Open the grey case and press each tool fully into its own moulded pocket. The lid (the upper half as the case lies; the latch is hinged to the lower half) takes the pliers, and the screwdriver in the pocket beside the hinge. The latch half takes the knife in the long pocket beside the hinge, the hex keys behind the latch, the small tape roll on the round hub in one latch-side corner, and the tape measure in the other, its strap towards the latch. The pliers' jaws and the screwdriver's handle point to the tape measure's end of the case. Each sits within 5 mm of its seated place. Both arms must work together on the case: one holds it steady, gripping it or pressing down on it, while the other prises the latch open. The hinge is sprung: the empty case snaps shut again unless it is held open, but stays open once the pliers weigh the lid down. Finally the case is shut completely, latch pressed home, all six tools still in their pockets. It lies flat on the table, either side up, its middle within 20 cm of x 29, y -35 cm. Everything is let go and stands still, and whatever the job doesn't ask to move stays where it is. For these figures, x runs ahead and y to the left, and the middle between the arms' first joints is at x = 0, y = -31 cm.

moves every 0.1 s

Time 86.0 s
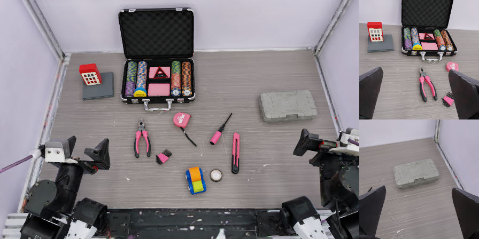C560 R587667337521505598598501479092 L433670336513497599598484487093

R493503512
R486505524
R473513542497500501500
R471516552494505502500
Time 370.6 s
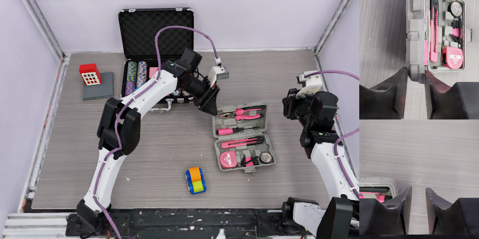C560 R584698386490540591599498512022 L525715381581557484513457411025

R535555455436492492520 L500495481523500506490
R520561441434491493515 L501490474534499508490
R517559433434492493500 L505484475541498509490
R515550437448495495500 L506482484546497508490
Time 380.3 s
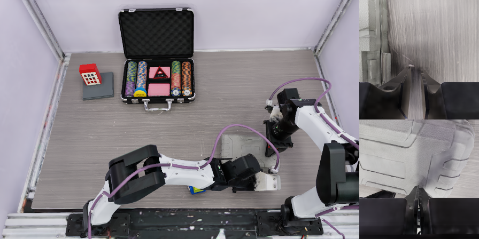C560 R567730348479598505598521501000 L552739325568573512494521403016

R511525494498502495500 L508498495499505496500
R515534489495500493500 L506498501499504497500
R517541486493499491500 L506498507499504498500
R517540486493500491500 L505496511498503499500
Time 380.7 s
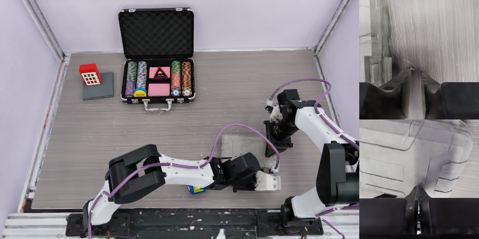C560 R567731348480598506598520501000 L553739326569571510492521403016

R517540486493500491500 L505493514497502499500
R517537489495500491500 L507488513494502499500
R517537489495500491500 L506485511491502500500
R517537489494500491500 L505486512488502500500
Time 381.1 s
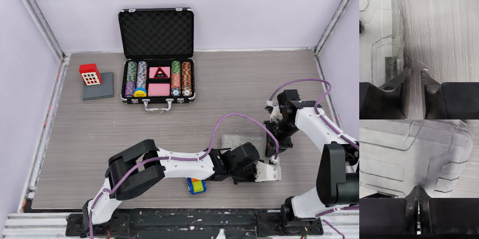C560 R567731348480598507598520501000 L554736331571570507492518402016

R517537488494500491500 L503490512485501501500
R517537489494500491500 L501494513489500501500
R517536489494500491500 L502494518496498500500
R517536489494500491500 L502493522501496499500
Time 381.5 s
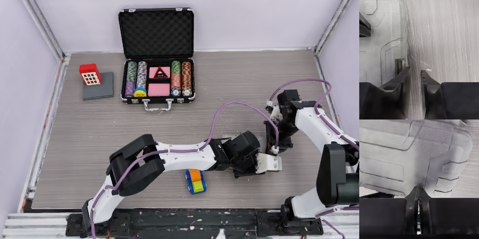C560 R567731348480598507598520501000 L555734332571571498490508401016

R517536489494500491500 L502493521503495499500
R517536488494500491500 L503492523504495499500
R517536488494500491500 L503491525505494498500
R517536489494500491500 L503490528506494498500
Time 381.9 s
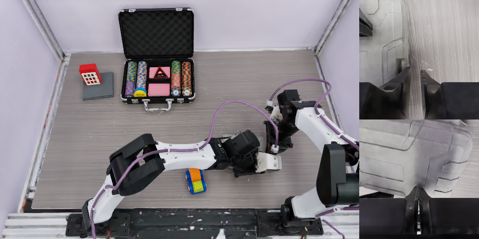C560 R567731348480598507598520501000 L555734332571571498490507401016

R517536489494500491500 L503489531507493497500
R517536489494500491500 L504488533508493497500
R517536488494500491500 L504487536508492497500
R517536488494500491500 L504487536508492497500
R517536488494500491500 L504487536508492497500
R517536489494500491500 L504487536508492497500
R517536489494500491500 L504488535508492497500
R517536489494500491500 L504488534508493496500
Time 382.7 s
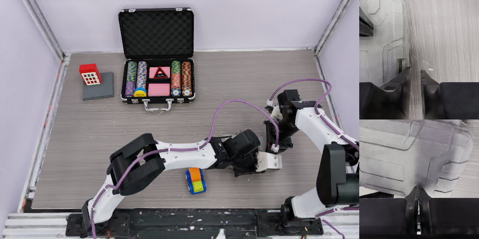C560 R567731349480598507598520501000 L555734333570571498490507401015

R517536488494499491500 L504488534509493496500
R517536488494499491500 L504488533509493496500
R517536488494499491500 L504488533509493496500
R517536488494499491500 L504488533509493496500
R517536488494499491500 L504488533509493496500
R517536488494499491500 L504488533509493496500
R517536488494499491500 L504488533509493496500
R517536488494499491500 L503489522510495497500
R517536488494499491500 L502491512511496498500
R513527491495500494500 L501487498513498499500
R509518494496501496500 L500484484514500499500
R509517493496501496500 L499482481513500499500
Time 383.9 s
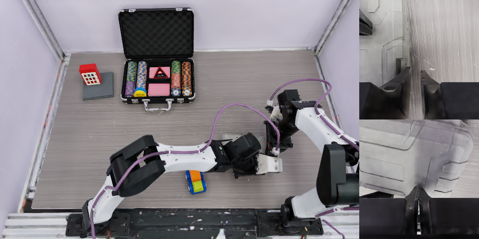C560 R567731349480598507598520501000 L554735333569572504492514401016

R504508495497502499500 L494467480509501499540
R500497498498503501500 L492452478505502497540
R504482498498503501540 L481447481502502498540
R507468497498502501540 L472445490502500498539
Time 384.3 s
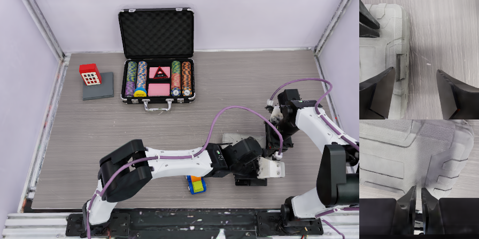C560 R567729348480598507598520500022 L553723330571570510492521403067

R518461497499502501540 L473465490500501500533
R524463495499502501540 L479487488499502503518
R527472490497500501540 L485504489498502505500
R517484488496499501536 L487511488497502506500
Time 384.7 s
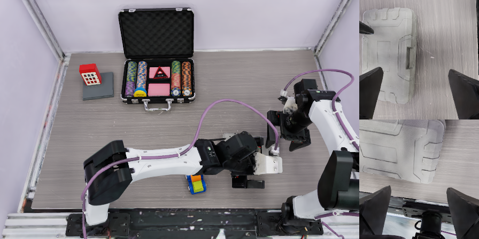C560 R574718350481598509598520497081 L549715330573567511493523403092

R513487489497497502515 L489510488497502505500
R511489491497498502508 L490508489497502505500
R512487495 L492505490498502504500
R511487497 L496500492
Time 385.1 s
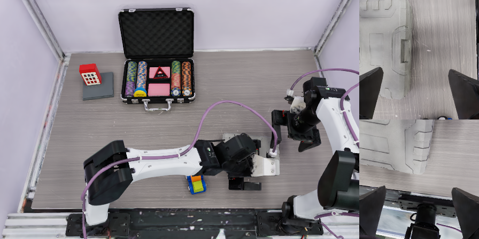C560 R578715348481598507598519497091 L547718329570571510492521403092

R508490497 L499497494
R507492496 L500496495
R506492496 L502495495
R506493497 L502495496
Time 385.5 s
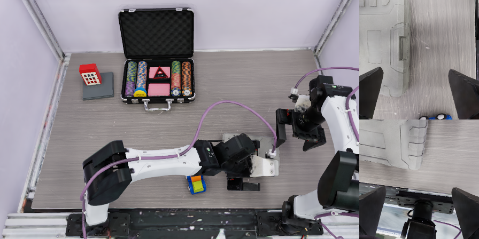C560 R581713348481598507598519498091 L546718328569572510492521403092

R506493498 L503496496
R504495498 L503498497
R502497499 L502499498
L502499499
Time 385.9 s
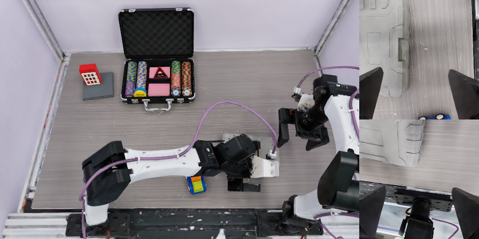C560 R582711347481598507598519498091 L546717328570571509491521403092

hold
hold
hold
hold
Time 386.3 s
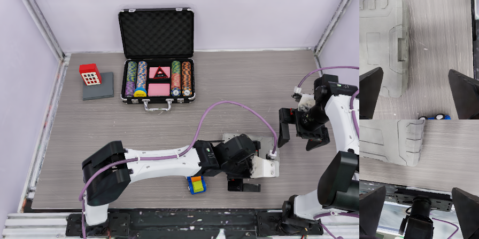C560 R582711347480598507598520498091 L546717327570571509491521403092

hold
hold
hold
hold
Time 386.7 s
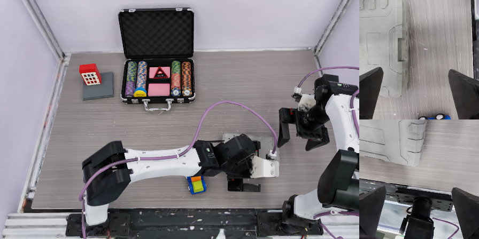C560 R582711347479598506598521498091 L546717327570571509491521403092

hold
hold
hold
hold
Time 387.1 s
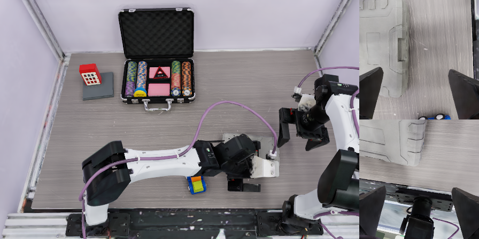C560 R582711347479598506598522498091 L546717327570571509491521403092

hold
hold
hold
hold
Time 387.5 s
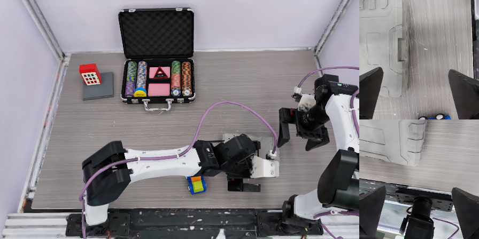C560 R582711347479598506598522498091 L546717327570571509491521403092

hold
hold
hold
hold
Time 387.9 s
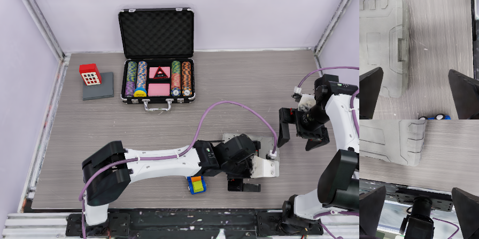C560 R582711347479598506598522498091 L546717327570571509491521403092

done
